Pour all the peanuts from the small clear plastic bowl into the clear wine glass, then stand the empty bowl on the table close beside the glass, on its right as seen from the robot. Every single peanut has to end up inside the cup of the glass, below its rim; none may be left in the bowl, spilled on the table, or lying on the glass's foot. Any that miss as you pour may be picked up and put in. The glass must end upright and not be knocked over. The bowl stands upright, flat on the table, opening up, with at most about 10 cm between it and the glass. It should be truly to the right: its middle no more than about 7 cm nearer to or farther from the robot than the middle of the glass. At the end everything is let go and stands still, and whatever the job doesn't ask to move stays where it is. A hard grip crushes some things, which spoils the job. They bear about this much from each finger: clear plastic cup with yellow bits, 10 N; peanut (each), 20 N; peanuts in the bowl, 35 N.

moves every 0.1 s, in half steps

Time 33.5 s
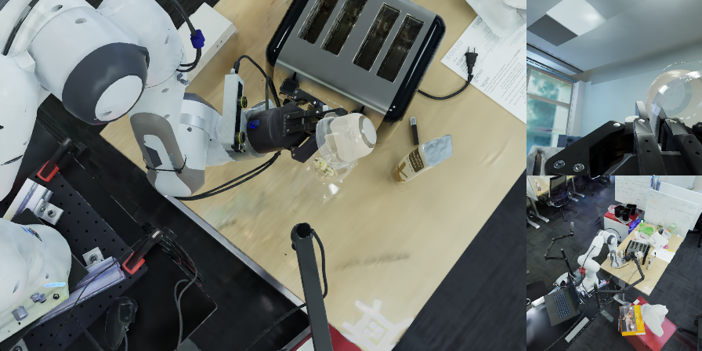C578 R535754332578438498495497400011e443684332

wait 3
R501498498499498504500
R499494496498498508500
R503490490493496517500
R505488489490494524500
R510490486488494532500
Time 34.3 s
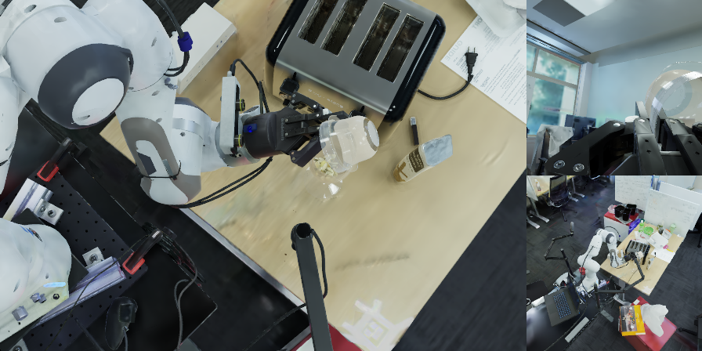C578 R536752330586449503498491400011e439675327

R514492488488496534500
R521500492487498536500
R526506496487502536500
R534512498488506534500
R537514501488508534500
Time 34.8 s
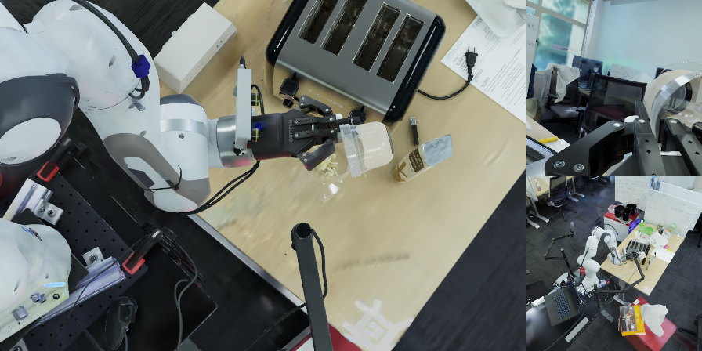C578 R542753327598479505500480402011e430658314

R540522500488510534500
R540520500490514532500
R537520497491518531500
R532522497491520531500
R528520492493522529500
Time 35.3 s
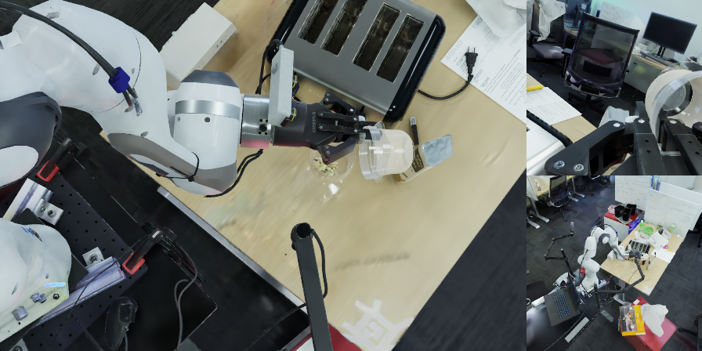C578 R551759326599507490493470405011e428653308

R524516489495524530500
R517514486496526528500
R511510485496528526500
R506508481497530524500
R502508480499530525500
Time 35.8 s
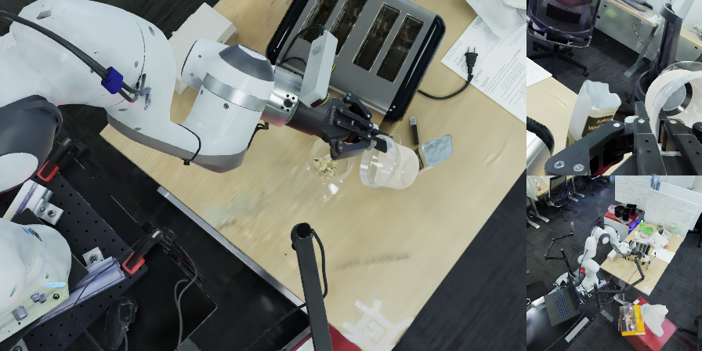C578 R554762321589529466477464410011e429653307

R498504479501530523500
R495502475502532521500
R489498476502532520500
R486496477505532518500
R484496476505534516500
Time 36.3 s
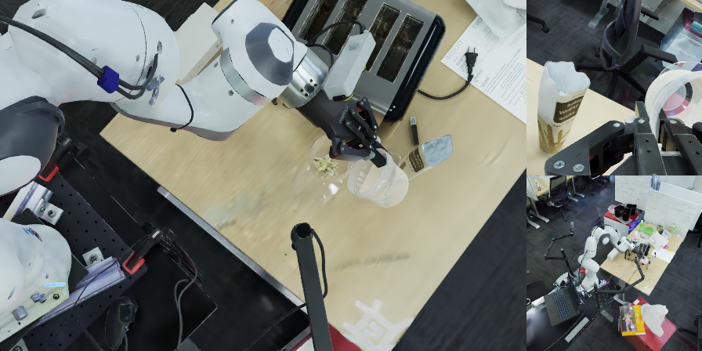C578 R552761314569545443458461418011e430654307

R486494477506534514500
R485494481505534512500
R483496480505536510500
R485496481508536509500
R486498483508536507500
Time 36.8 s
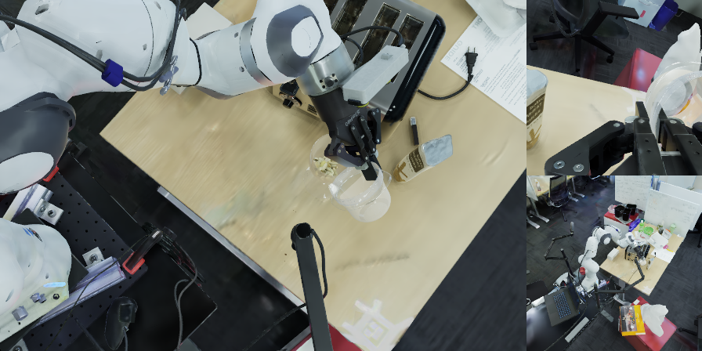C578 R547760307543555428437461433011e432656308

R489498482507536504500
R490500486505536504500
R493502489506536502500
R493502489506536502500
R495504490506536500500
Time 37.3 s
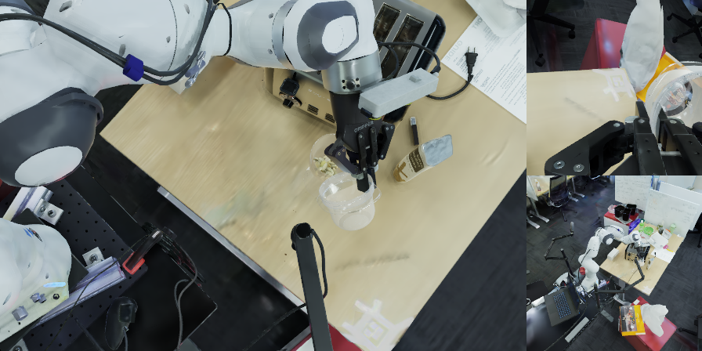C578 R544760302516559421418463456011e438661311

R496506493507536498500
R500510494505536497500
R502510494503536497500
R505512497501534496500
R506512500501532496500
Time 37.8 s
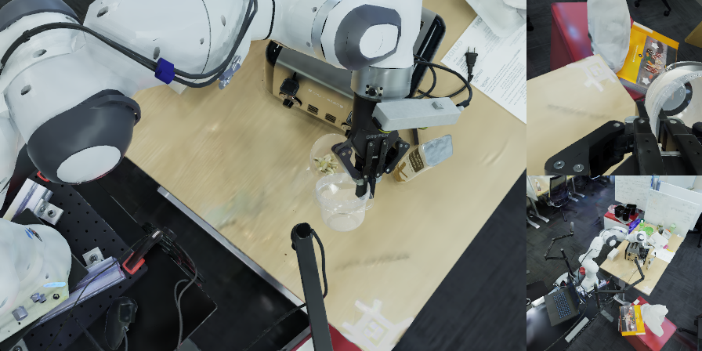C578 R543762300491562422407467484011e447670313

R506508500501522496500
R506508500501520496500
R504508499501524496500
R506508502501516498500
R508506502501508498500
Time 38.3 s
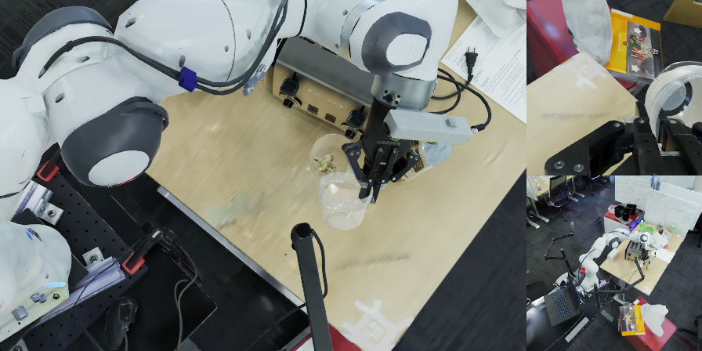C578 R544765299480563425405469500011e453678314

R501502504501506498500
hold
R504502499
hold
hold
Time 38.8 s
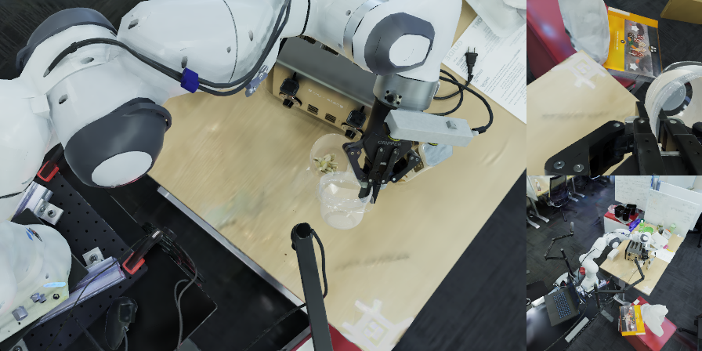C578 R544765299478563426405470503011e453679315

hold
Re487508527
Re477518554
Re470528570
Re471534566
R503504505e472540565
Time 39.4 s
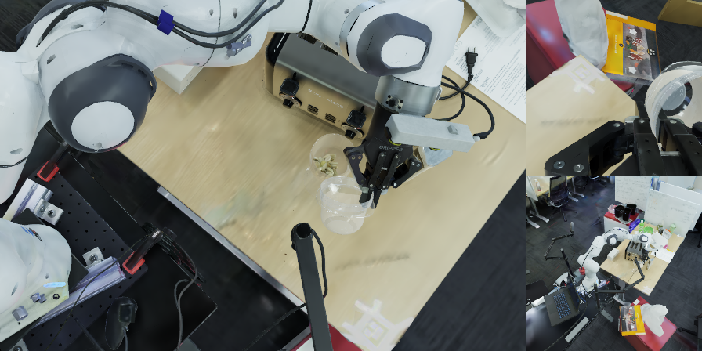C578 R545765296477562425405470504011e449684325

R500502521e466548569
R498496527e462558576
R503490518e463564572
R508486507e469568561
R511486512e472576556
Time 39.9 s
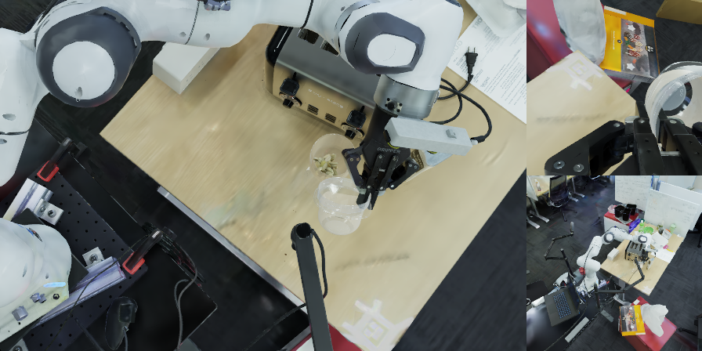C578 R544767297476563426405468504011e445695336

R506484521e471584554
R504486520e475590549
R507488512
R509490511
R506488514
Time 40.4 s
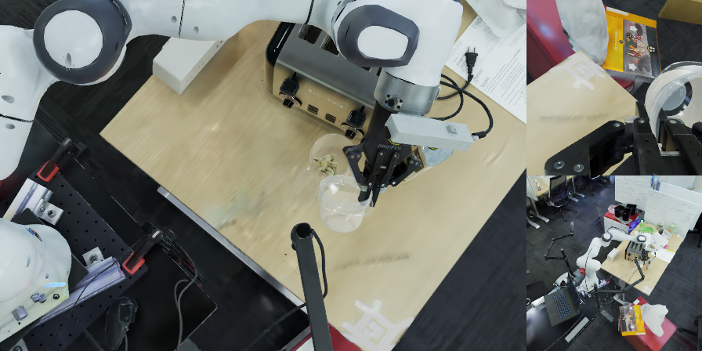C578 R544765298477563426405469503011e442705342

R502492513
R501500504
R501502502
R501496502
R501496504
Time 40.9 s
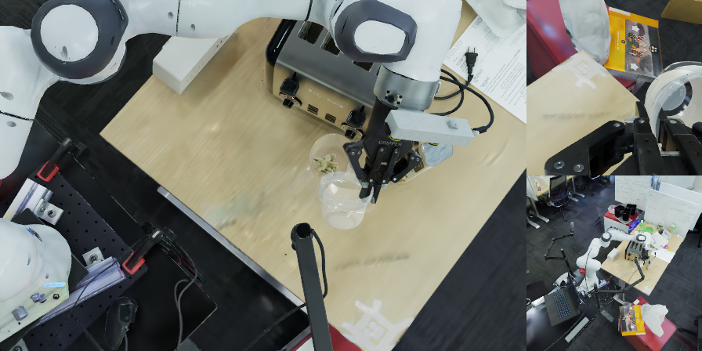C578 R545765299478563426405470502011e441707343

R499502502
hold
hold
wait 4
R501502496502504499500
R504504493504506499500
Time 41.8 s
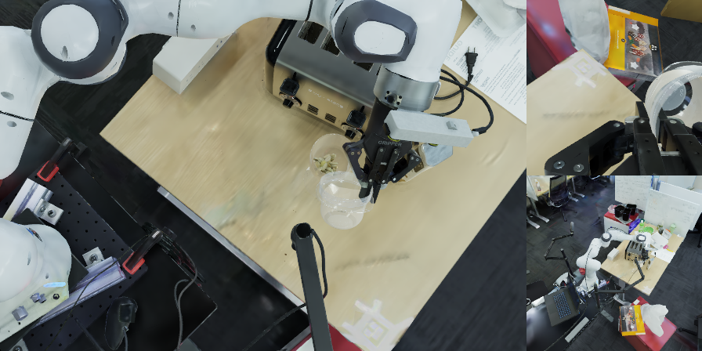C578 R545765299477564427405470503010e442707343

R509508484511512497500
R512510483516516496500
R515518478523522494500
R515522478523526492500
R517530478524526491500
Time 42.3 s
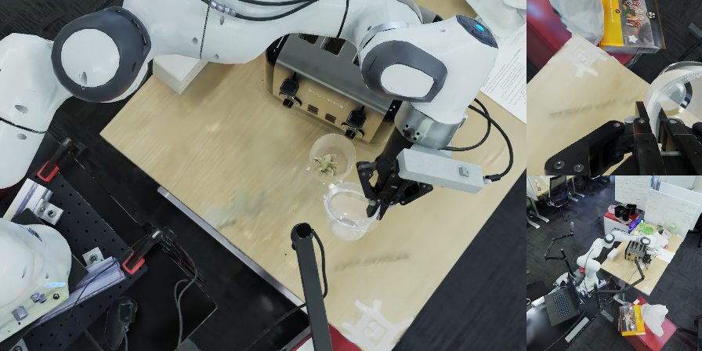C578 R548770293469577444405474516010e450704335

R515534484524524491500
R515540492524524489500
R515544492524526489500
R516552495524524489500
R517558499524524489500
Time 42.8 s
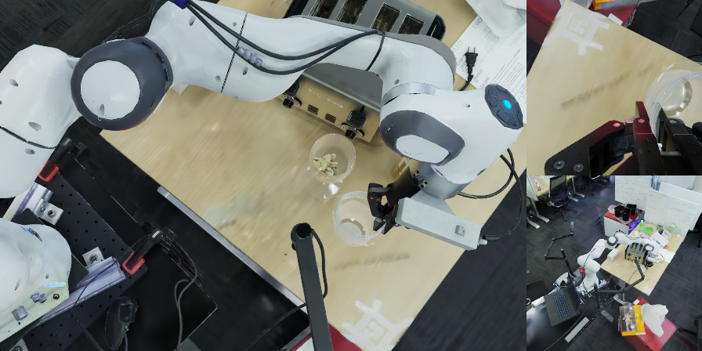C578 R552782290468590470408478533010e457702327

R516566503523524486500
R513568504521522486500
R507544504513514491500
R505544506513514491500
R508556507516518488500
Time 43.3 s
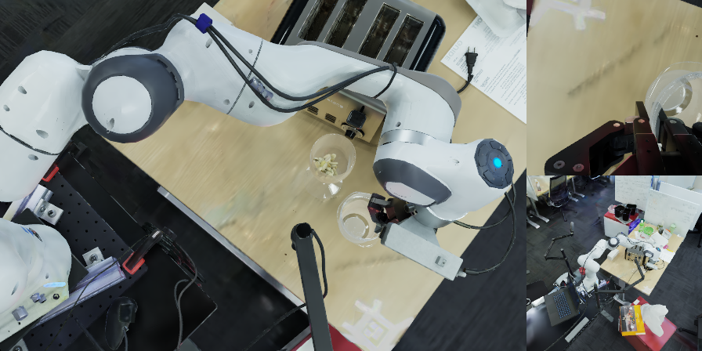C578 R555796291474596490413481545010e459704324

R507558498516514490500
R504552499511512491500
R505544510511512491500
R499548504509510492500
R498528499506504495500
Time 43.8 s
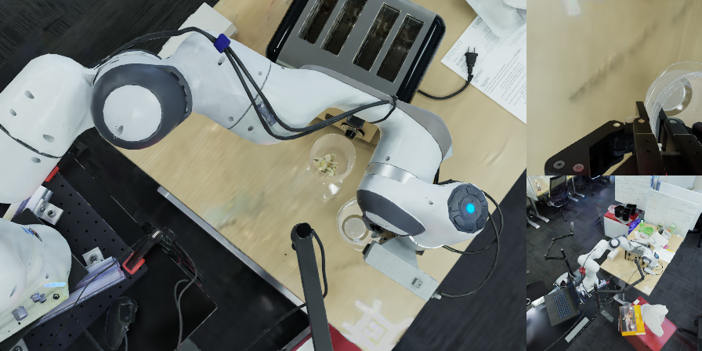C578 R556810290481598502416483552010e460706324

R501518502503502497500
R501518504505504497500
R499526502503504497500
R500524500502502499500
R501512504
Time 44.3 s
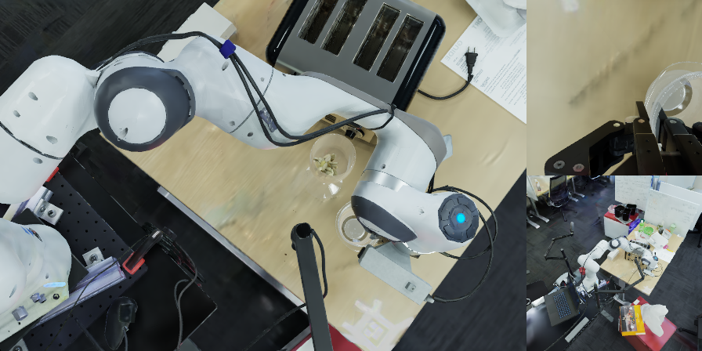C578 R556814290483598505417483554010e461707323

R501510502
R501512502
R499518502
R501512502
R501506502
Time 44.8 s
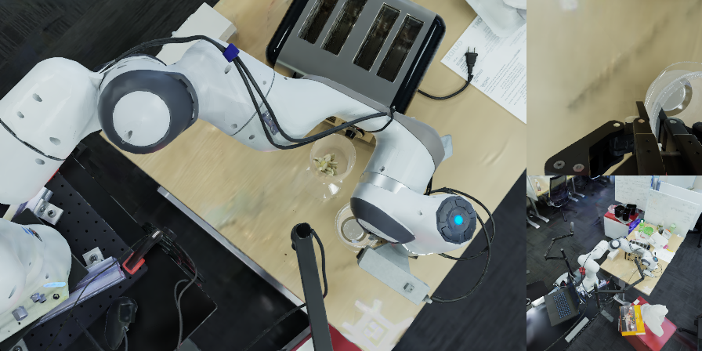C578 R556817290483598505417483554010e461709323

R501504502
R499504504
R501504504
R501502502
R499502502
hold
R499502502
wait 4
R499502502501502498517
R499502502501502498517
R498500499500500500514
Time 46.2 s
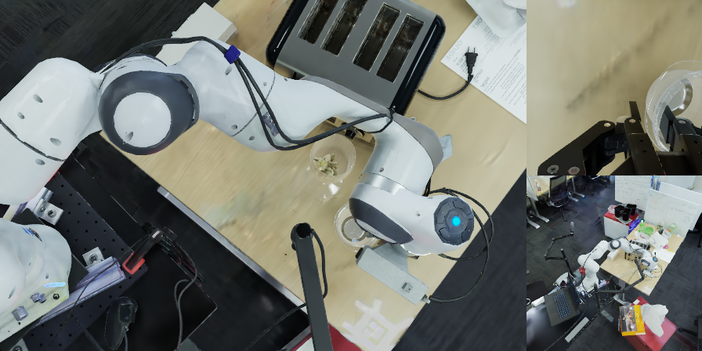C578 R556818290484598506418483554026e461709323

R500494500
R500496500
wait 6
R501492498
R502486499
R504468499
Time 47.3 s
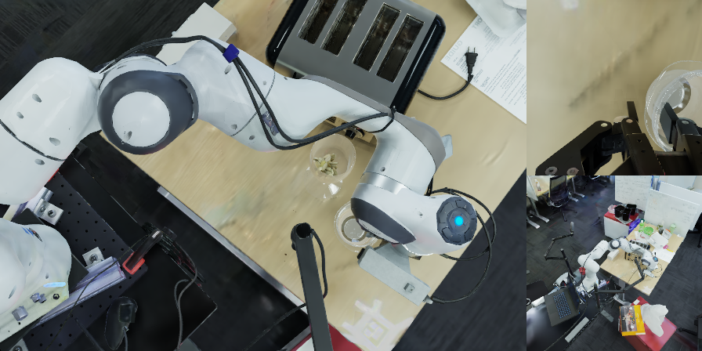C578 R557816290483598505417483554028e461708323

R506456500
R506440506
R507432512
R504424528
R501420538
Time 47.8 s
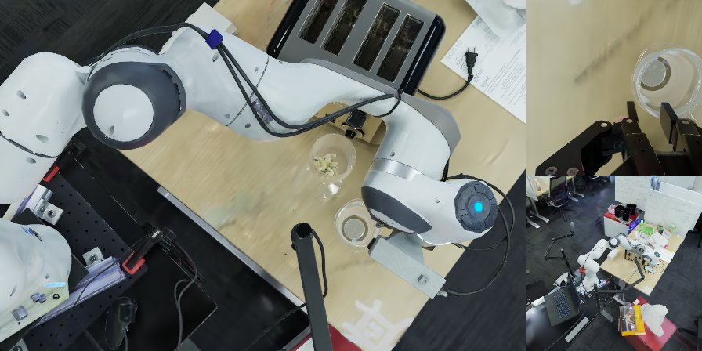C578 R559799294484598506417483554028e459701323

R497416549
R498416556
R497426551
R497438543
R498460527
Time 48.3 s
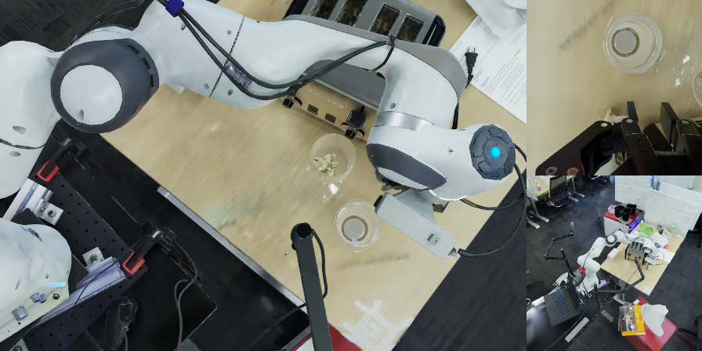C578 R558780307484598506417483554028e454693326

R499472518
R500488508
R499496504
hold
hold
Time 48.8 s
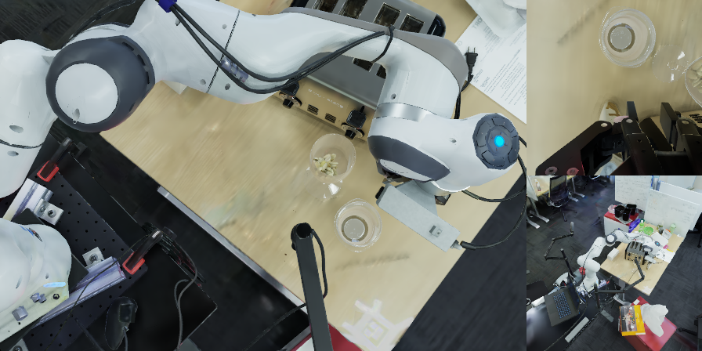C578 R558777308483598505417483554028e453691326

hold
hold
hold
hold
hold
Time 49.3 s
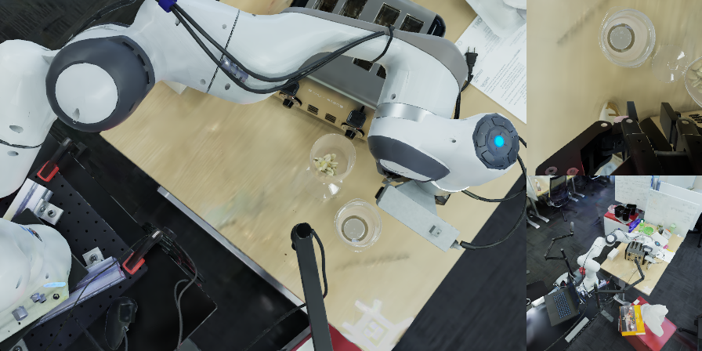C578 R558778308483598505417483554028e453691326

hold
hold
hold
hold
hold
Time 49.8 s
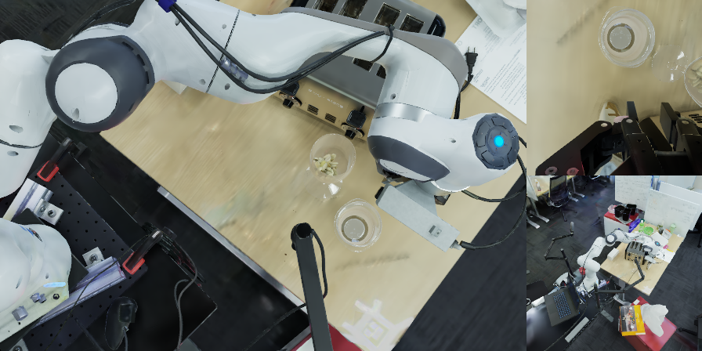C578 R558777308483598506417483554028e453691326

done
